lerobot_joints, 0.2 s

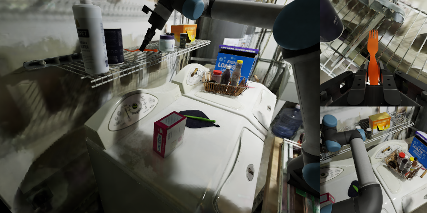R joints -191 -59 54 -106 -68 -44, 812 70 352, 39 30 -87, 60 -80 -1, 17. Camera 275 679 498, 48 -71 -51, -81 -59 5
{"j1.pos": -191.2, "j2.pos": -59.2, "j3.pos": 54.1, "j4.pos": -105.6, "j5.pos": -68.1, "j6.pos": -44.0, "grip.pos": 20}

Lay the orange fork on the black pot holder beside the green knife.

{"j1.pos": -191.8, "j2.pos": -60.6, "j3.pos": 55.9, "j4.pos": -105.6, "j5.pos": -67.8, "j6.pos": -45.4, "grip.pos": 0}
